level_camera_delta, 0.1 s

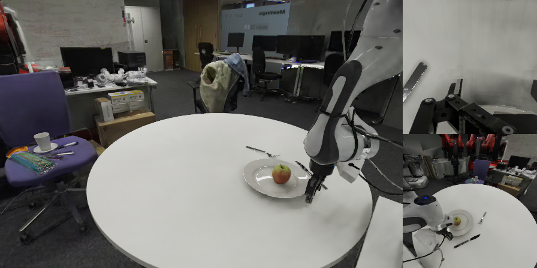R 392 544 620, 0 100 2, -67 1 -74, 87. Camera 560, 0 43 90, 100 1 0

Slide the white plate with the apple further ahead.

R471512529497503500501
